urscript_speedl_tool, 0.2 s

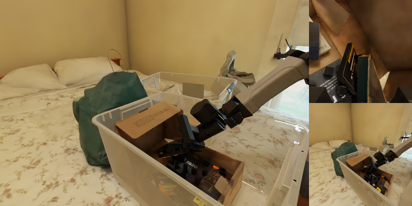R 126 445 539, -65 71 26, -16 -47 87, 37. Camera 449, 0 42 91, 100 0 0

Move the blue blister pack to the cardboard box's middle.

speedl(in_tool([0.004, -0.002, 0.001, 0.00, 0.00, 0.00]), a=5)
rq_move(127)
